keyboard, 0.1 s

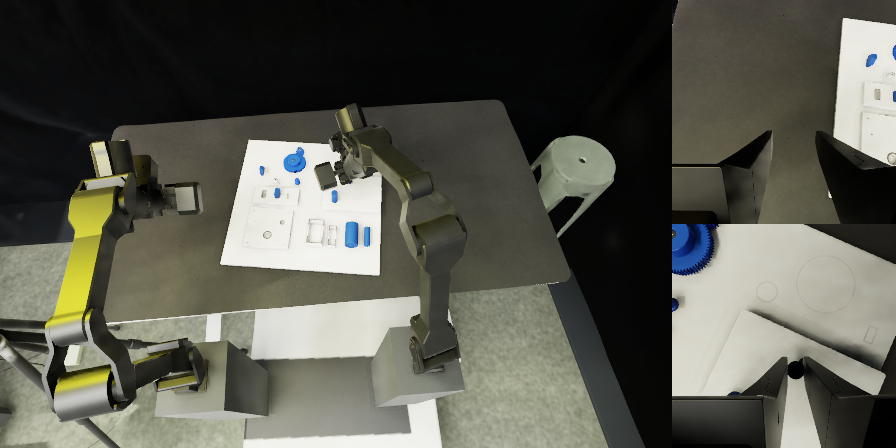R 31 805 565, -14 92 36, 94 0 35, 9. L -359 683 419, -5 82 57, 100 0 8, 32. Camera 865, 0 88 47, 100 0 0

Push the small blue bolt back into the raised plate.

R> d1 w1 x9 L> x1
